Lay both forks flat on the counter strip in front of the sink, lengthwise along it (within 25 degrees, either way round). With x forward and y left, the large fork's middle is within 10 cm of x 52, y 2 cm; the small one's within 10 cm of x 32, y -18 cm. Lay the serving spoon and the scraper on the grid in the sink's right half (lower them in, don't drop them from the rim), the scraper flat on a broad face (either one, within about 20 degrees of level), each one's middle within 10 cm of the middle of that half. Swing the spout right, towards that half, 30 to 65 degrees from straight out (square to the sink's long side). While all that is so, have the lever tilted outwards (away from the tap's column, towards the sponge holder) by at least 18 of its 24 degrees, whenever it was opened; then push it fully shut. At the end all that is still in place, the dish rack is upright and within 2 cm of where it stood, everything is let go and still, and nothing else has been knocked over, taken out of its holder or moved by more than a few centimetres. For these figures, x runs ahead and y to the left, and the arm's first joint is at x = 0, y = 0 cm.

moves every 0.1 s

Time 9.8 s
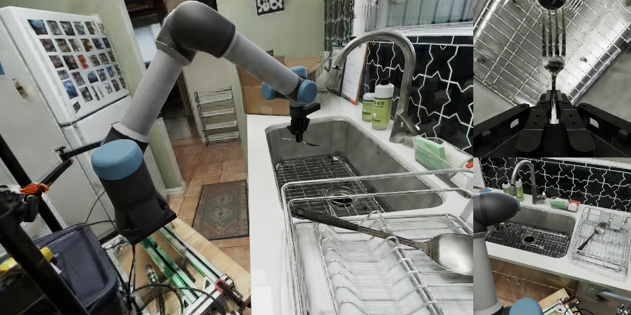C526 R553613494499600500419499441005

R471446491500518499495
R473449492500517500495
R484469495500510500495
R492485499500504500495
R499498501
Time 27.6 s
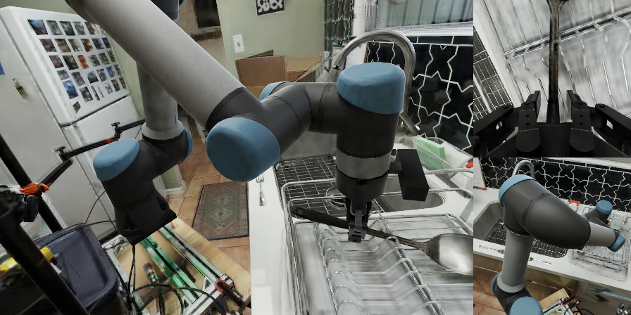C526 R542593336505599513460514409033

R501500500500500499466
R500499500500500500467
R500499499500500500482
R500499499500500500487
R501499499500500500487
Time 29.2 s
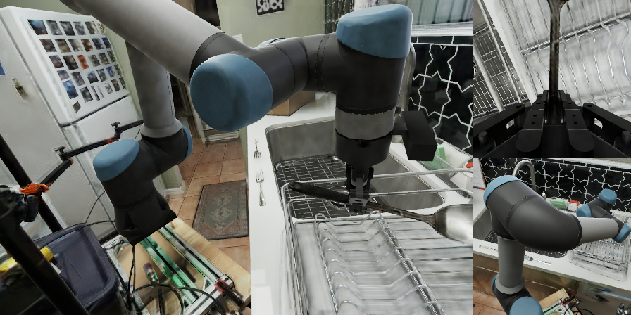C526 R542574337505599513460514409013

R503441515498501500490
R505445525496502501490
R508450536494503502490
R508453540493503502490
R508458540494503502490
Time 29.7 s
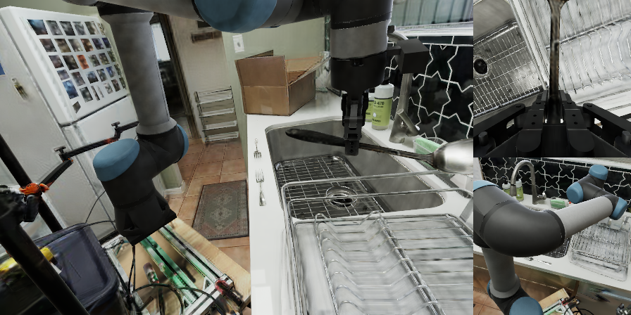C526 R544551350503600506456507410013

R507462537494503501490
R504477522497502501490
R502489510
hold
hold
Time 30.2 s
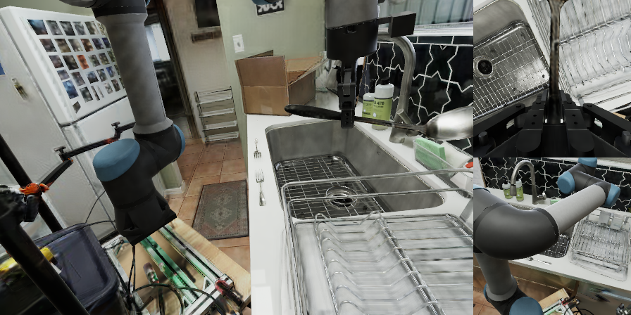C526 R545544357502600502454503411013

hold
R503505509499500500490
R510519532497502502490
R516537562494504504490
R517551587492505505490
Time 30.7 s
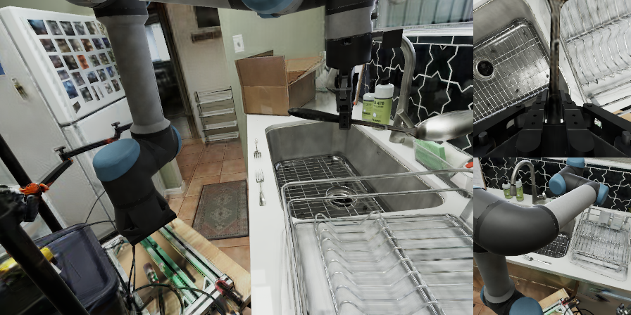C526 R549551371500600497452497413013

R511555596490505504490
R503550588491505502490
R499536561493504501490
R498519529497502501490
R499507507
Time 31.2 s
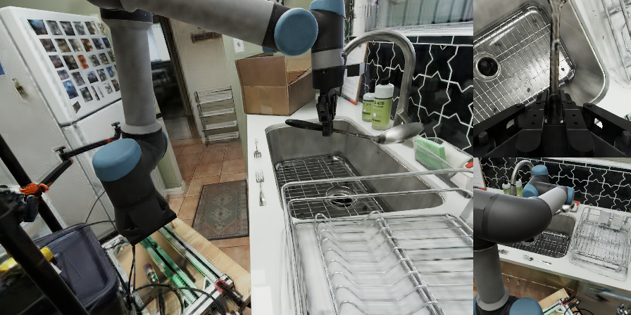C526 R551567399497599487447487416013

R499503500
R499502500
R499502500
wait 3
R503510500
R512536502498501501490
R522573504496502502490
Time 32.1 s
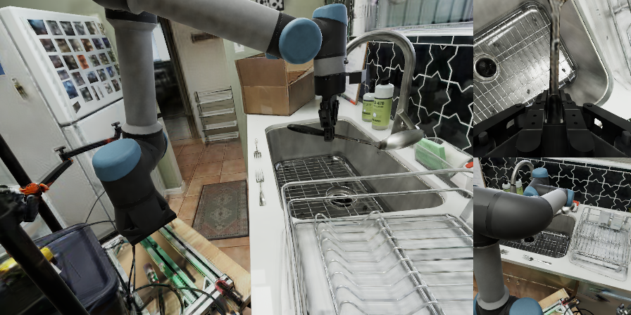C526 R553574400496599486446486417013

R525608507494504503490
R519632510493504503490
R506645512492505503490
R492643512492504502490
R481629511493504502490
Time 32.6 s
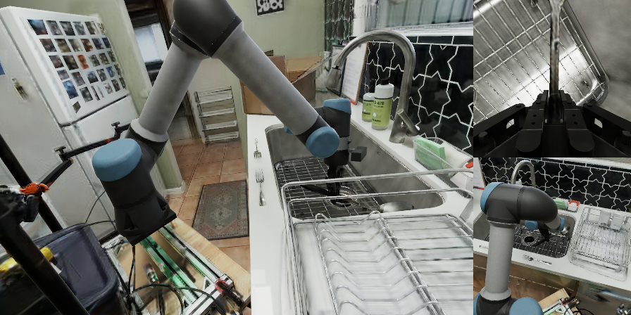C526 R558633404491596475442474423013

R476604509494502501490
R481567506496502501490
R490530502
R498507501
hold
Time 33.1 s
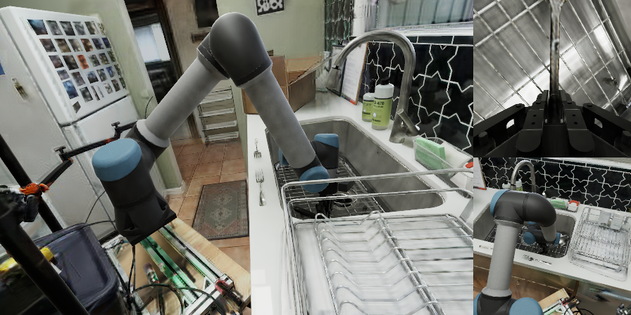C526 R552656405489595471440470425013

hold
hold
R500499500500499500521
R500499500500500500521
R500500500500500500521
R501499500500500500512
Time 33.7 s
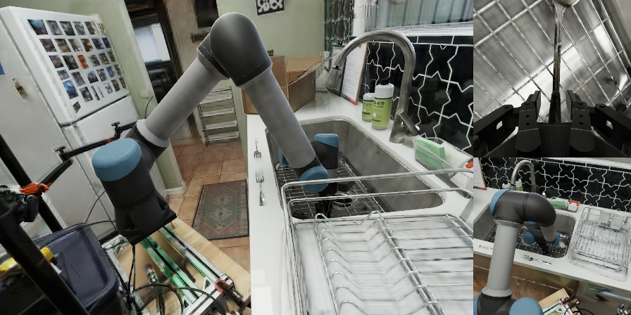C526 R552656406489595471440470425034

hold
hold
hold
hold
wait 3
R502488503
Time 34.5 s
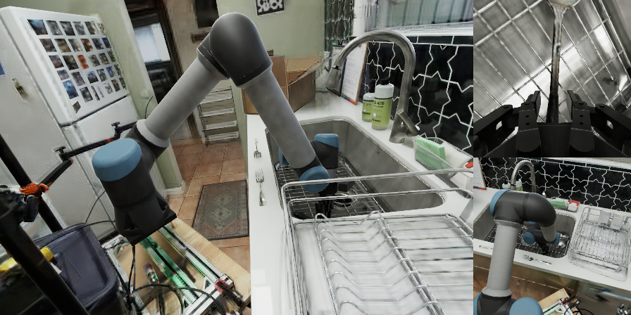C526 R552656406489595471441470425034

R504477506
R509459506502504497500
R513450504503508495500
R517440498505514492500
R518439495506516491500
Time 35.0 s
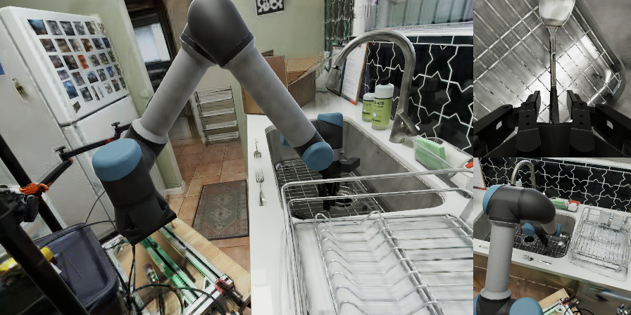C526 R557636407492597476431477431034

R520438491507517490500
R520438491508517491500
R521439489508517491500
R523440488507518491500
R526441485506517490500
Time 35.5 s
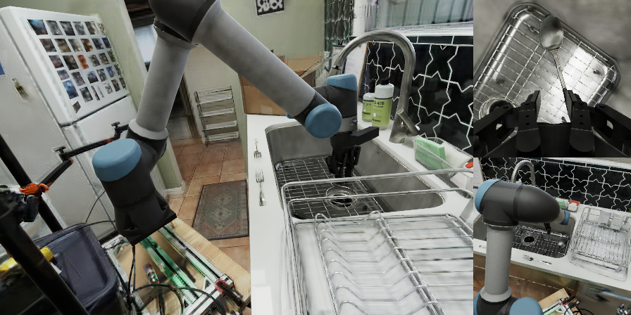C526 R567608403502599488413496451034

R527442483506516491500
R529443479507515491500
R531444477507515492500
R532446475506515492500
R532446475506514492500
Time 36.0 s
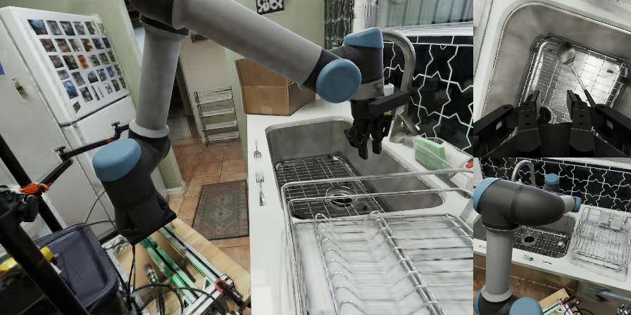C526 R580583393513599496405512473034

R529451477505513492500
R527454478505512492500
R517473487503508495500
R508487493502504498500
hold
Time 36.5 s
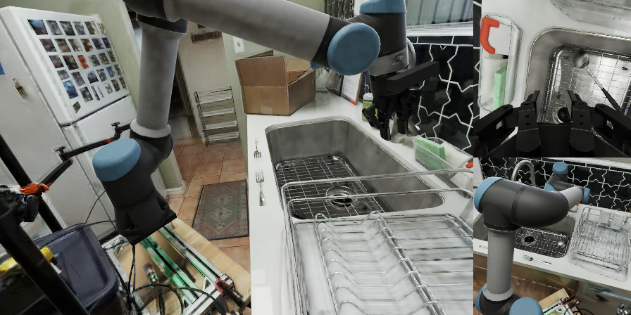C526 R589570387521598499403520486034

hold
hold
R513503494501502498500
R546510482502507493500
R583521465504513487500
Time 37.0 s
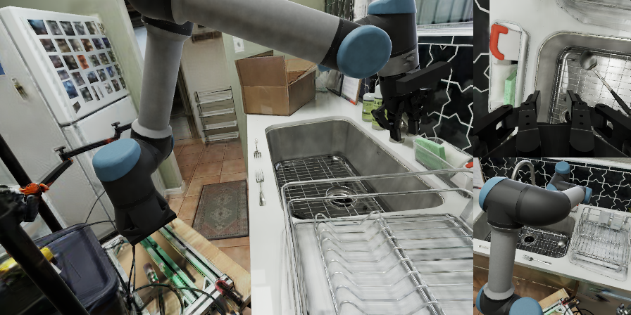C526 R598571384526597499404526491034

R603532453505516484500
R595536452505515485500
R565529465504510489500
R530517483502505495500
R507507495
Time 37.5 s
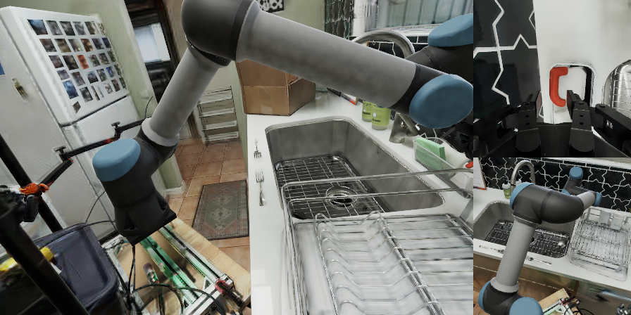C526 R629581369542591499410542509034

R500504499
R500504500
R500504500
R500504500
R500503500
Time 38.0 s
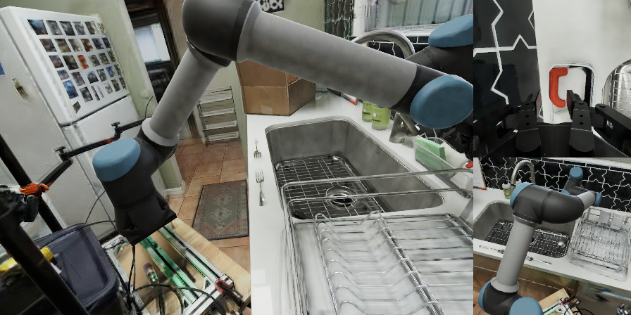C526 R629582369542591499410542509034

R500502500
hold
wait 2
R504509500
R511524499
R514530499
